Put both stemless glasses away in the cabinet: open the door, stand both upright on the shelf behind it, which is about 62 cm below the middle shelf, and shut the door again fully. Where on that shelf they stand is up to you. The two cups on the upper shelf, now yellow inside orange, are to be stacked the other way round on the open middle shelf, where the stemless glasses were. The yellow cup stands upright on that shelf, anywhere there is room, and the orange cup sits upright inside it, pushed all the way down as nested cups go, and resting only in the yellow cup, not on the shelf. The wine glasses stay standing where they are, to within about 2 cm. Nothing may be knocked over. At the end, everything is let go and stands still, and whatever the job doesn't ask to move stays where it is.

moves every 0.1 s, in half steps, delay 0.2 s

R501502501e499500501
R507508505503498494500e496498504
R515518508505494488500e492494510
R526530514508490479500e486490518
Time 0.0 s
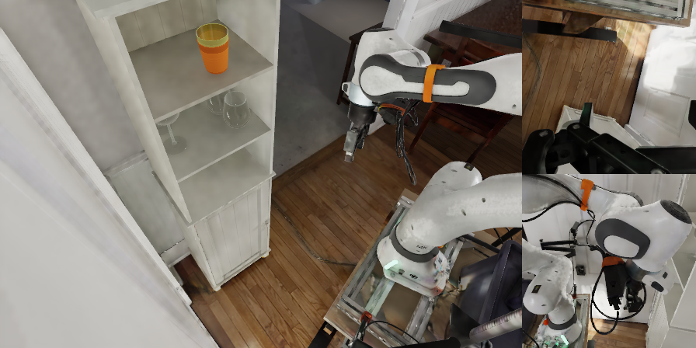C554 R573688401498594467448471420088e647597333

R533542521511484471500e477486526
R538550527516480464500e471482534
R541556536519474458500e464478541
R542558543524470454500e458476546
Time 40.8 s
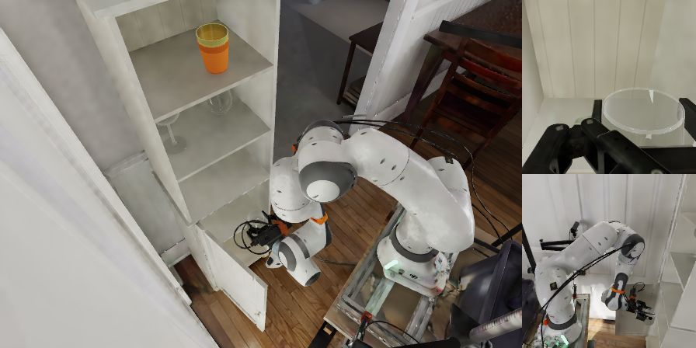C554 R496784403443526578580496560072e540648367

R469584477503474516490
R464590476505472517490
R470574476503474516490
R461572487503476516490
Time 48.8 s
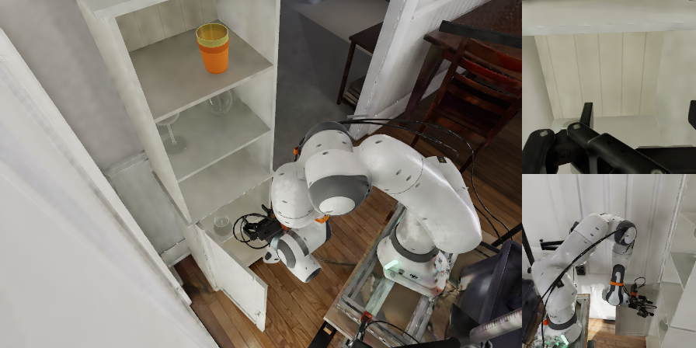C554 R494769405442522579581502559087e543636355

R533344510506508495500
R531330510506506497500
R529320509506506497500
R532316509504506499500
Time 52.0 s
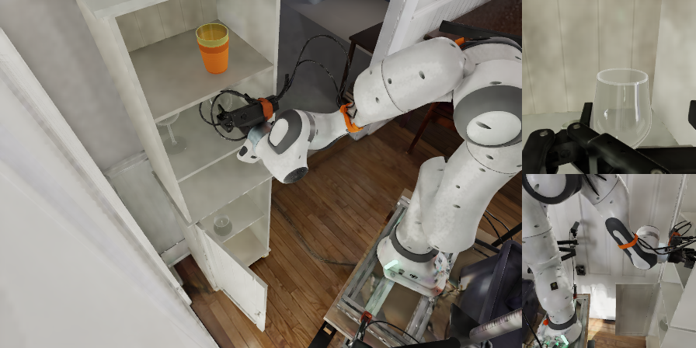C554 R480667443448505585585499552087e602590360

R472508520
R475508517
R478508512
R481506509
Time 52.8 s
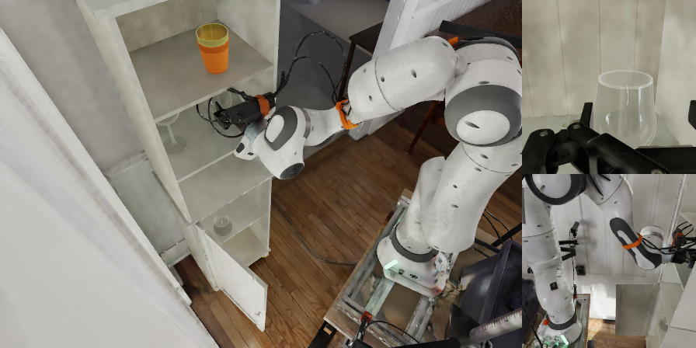C554 R477667446448505585585499552087e599591361

R493504501
R496502498
hold
R502498496
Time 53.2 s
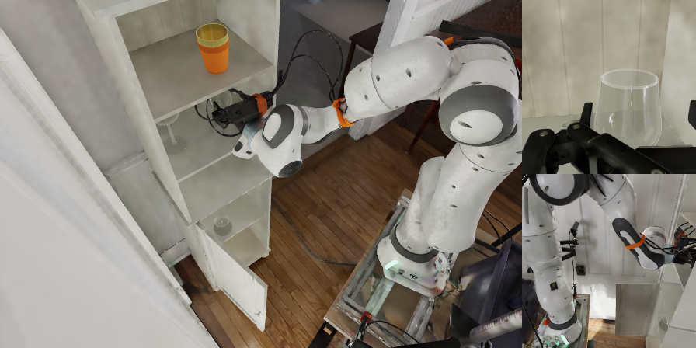C554 R476668447447506585585499553087e598591362

R502496496
R502496496
R502496496
R503496497
R504496499
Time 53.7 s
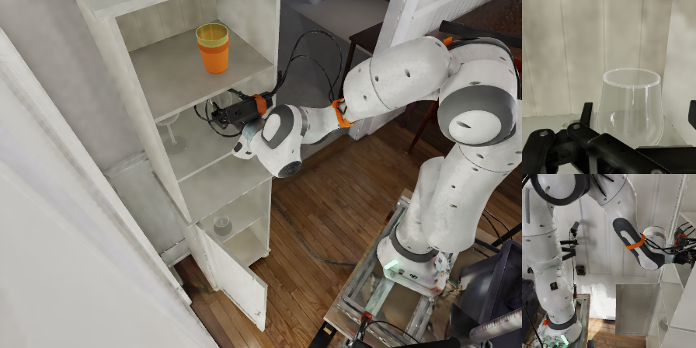C554 R475668447447506584585499553087e597591362

R503496500
R504496499
R504496499
R504496499
R492496515
R483494532
R472496547
R463502555
R465510545
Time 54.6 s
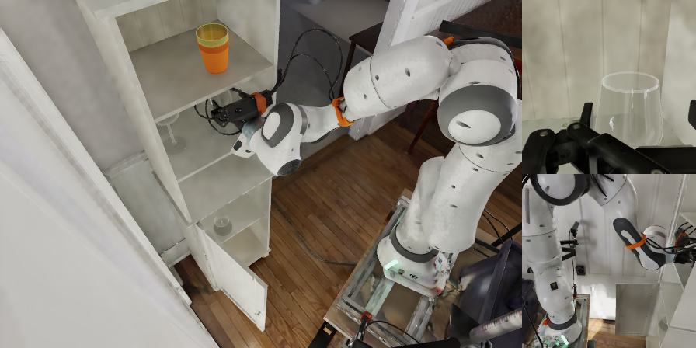C554 R475666448447506585585500553087e597592362

R464518543
R465522539
R467520538
R473518533
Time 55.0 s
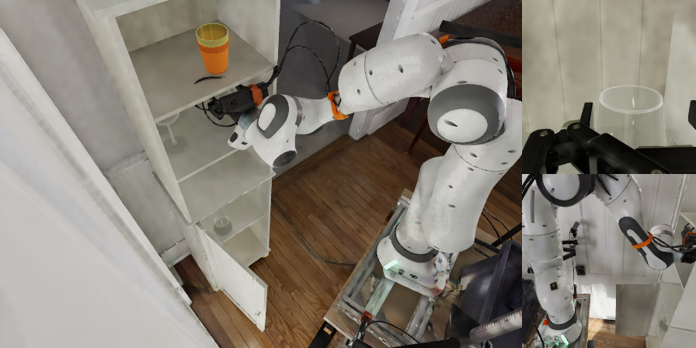C554 R472665454447505585585500553087e594593364

R476518530
R476516527
R477516526
R476516527
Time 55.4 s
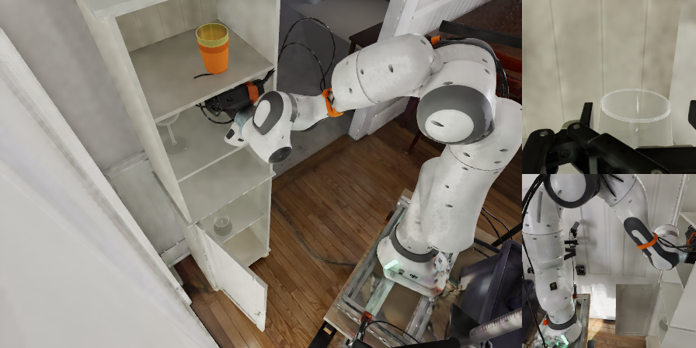C554 R470665457447505585585499553087e591594365

R477518529
R479518524
R483520520
R487518515
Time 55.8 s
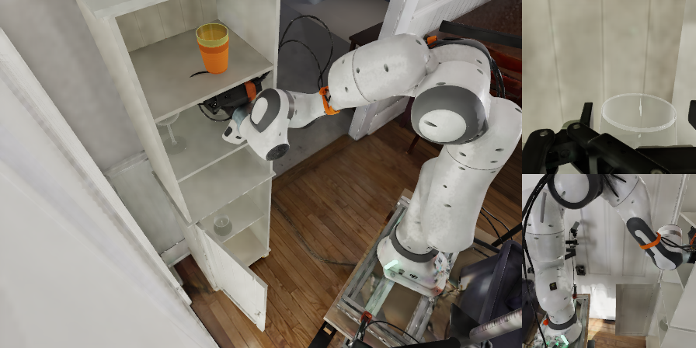C554 R468665459447505585585499553087e589594365

R488518511
R490516509
R490516509
R490516509
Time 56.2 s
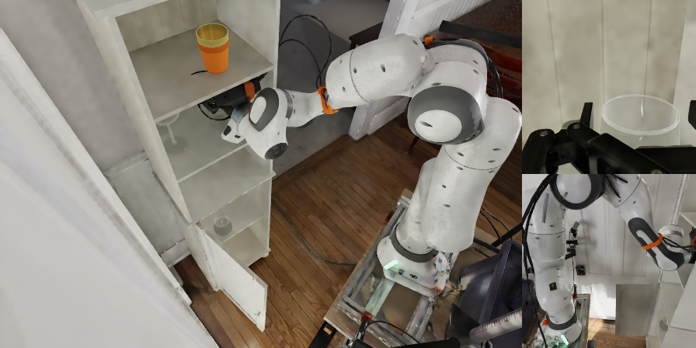C554 R467665460447505585585499553087e588595366

R493512507
R494506503
R496502498
R499496496
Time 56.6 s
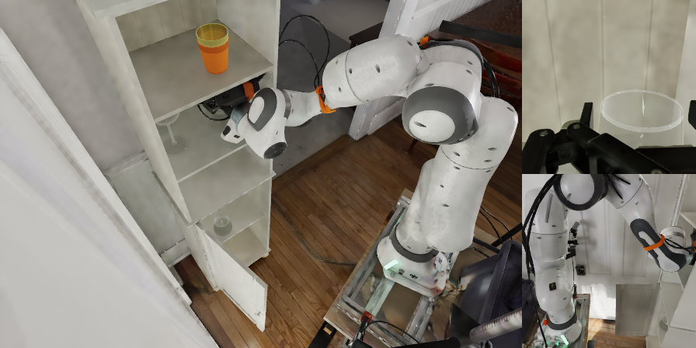C554 R466667462447506585585499553087e587596367

R502496496
R503496497
R504496499
R504496499
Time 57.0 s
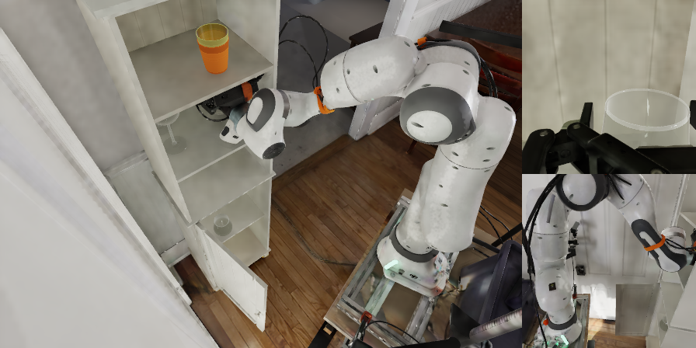C554 R466668462447506584585499553087e586596367

R504496499
R504496499
R504498499
R504498499
R503498497500500500460
R503498497500500500460
R503498497500500500460
R503498497500500500460
R503498497500500500460
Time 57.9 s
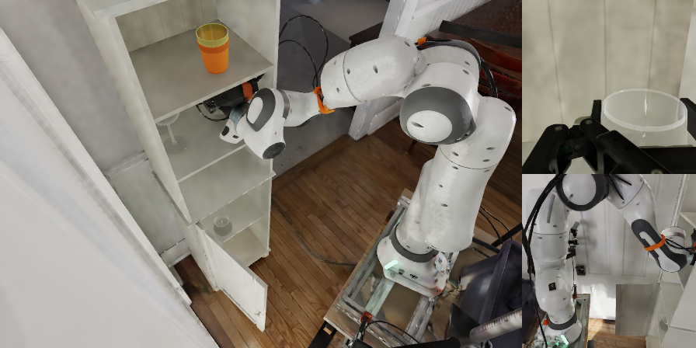C554 R466668462447506584585499553073e586596367

R503498497500500500460
R503498497
R503498497
R504498499
R504498499
R504492499
R503486500
R501480499
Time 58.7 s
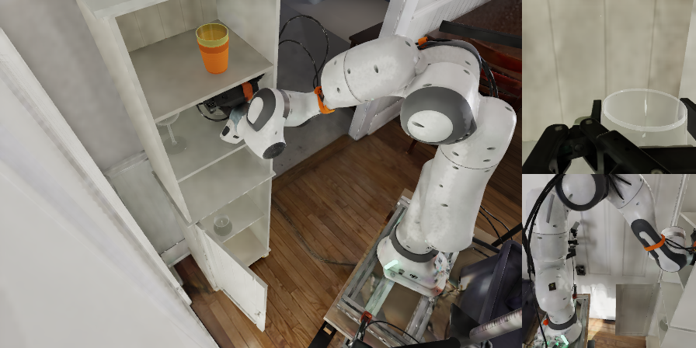C554 R466668461447506584584500553073e586596367

R500476500
R501482501
R501488501
R501496504
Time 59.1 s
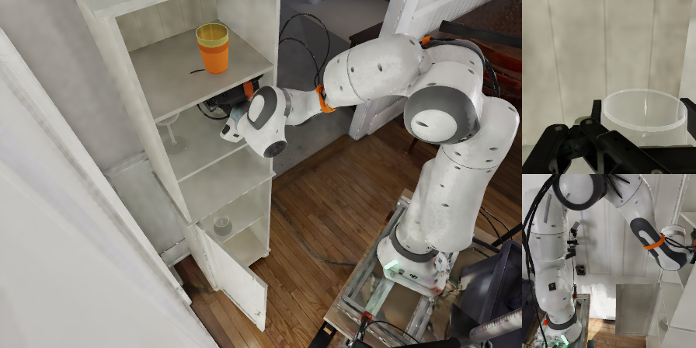C554 R466665461446506584584501554073e587595367

R501500504
R501500504
R501500504
R501500504
R501500504
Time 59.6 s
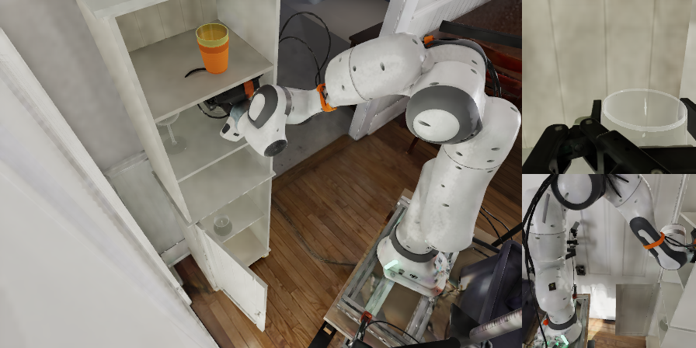C554 R466664461446506584584501554073e588595366

hold
hold
hold
hold
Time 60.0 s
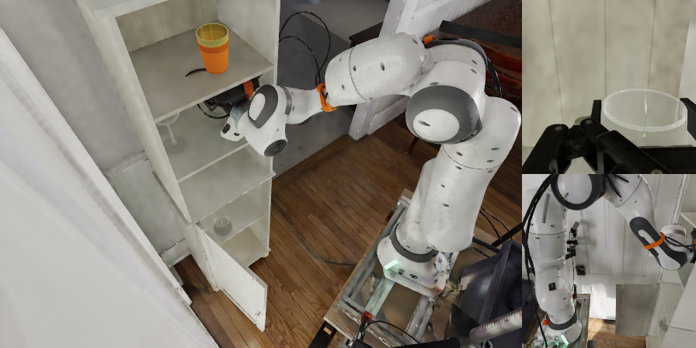C554 R466664461446506584584499554073e588595366

R511498485
R521498467
R537498442
R552498421
R549496426
R556494422
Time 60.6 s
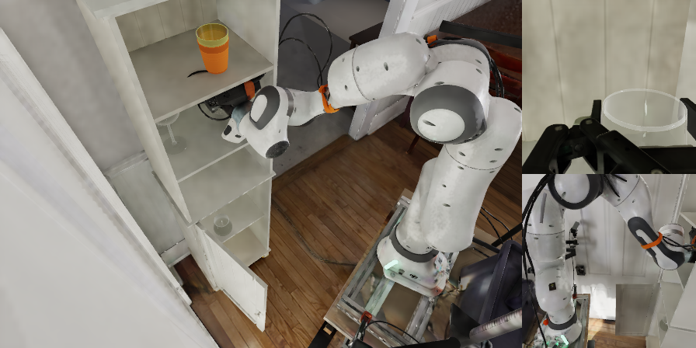C554 R468665458446507584584499554073e590594365

R561494421
R555494429
R559494422503500503490
R562492420
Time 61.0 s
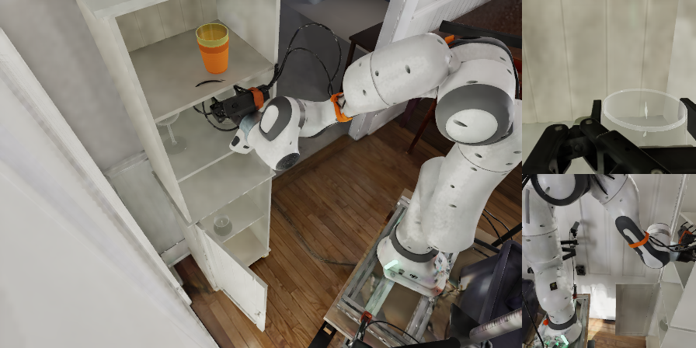C554 R474665448446508584584499554073e598591362

R567490413
R554488432
R556486428
R559486428
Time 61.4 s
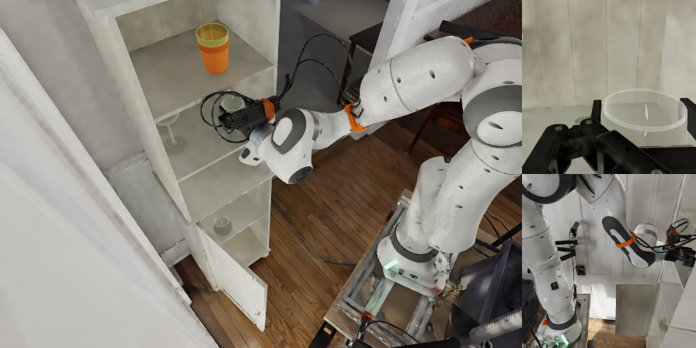C554 R481666437445508583584499555073e606590359

R562486420
R553486433
R555484429506500503490
R559484428506500503490
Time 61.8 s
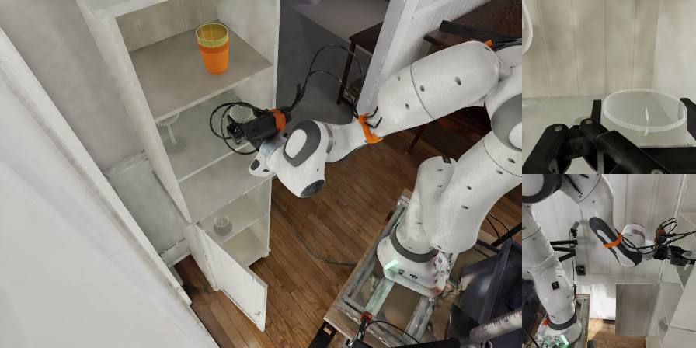C554 R488666427445508583584499555073e615589357

R564484418506502503490
R553484433504502504490
R554490432504500504490
R556498431
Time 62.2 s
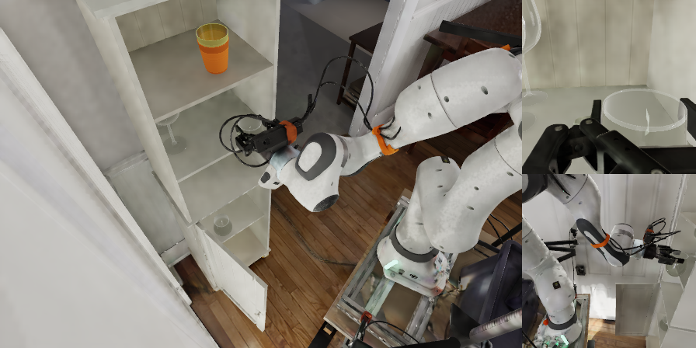C554 R494667417445508583584499555073e623589354

R553500439
R542524448
R533544462503502503490
R524548476
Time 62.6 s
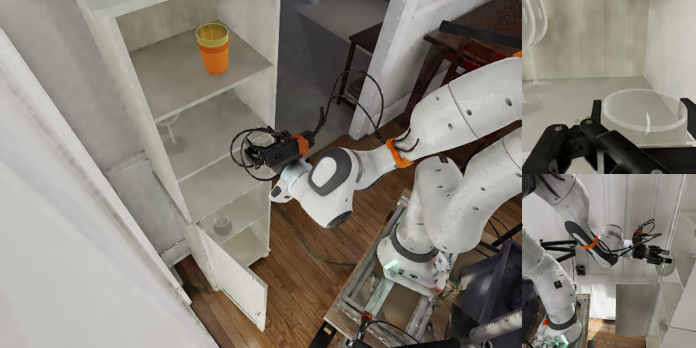C554 R500669408445509583583499555073e629589353

R512564484500504506490
R500578492500504506490
R492594494500504506490
R488578495
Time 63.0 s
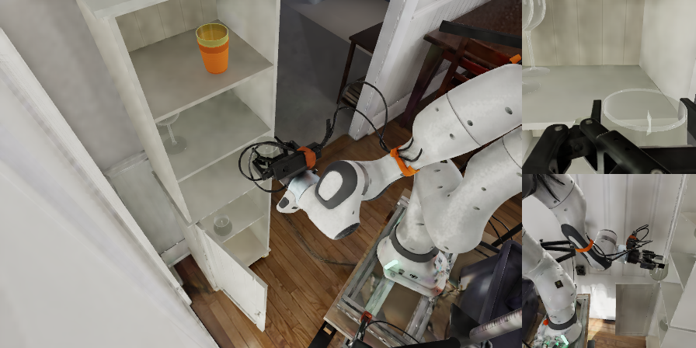C554 R505676405446509583584497555073e628589352

R483582493500500506490
R478582493500500506490
R473586494498498507490
R469568493501498507490
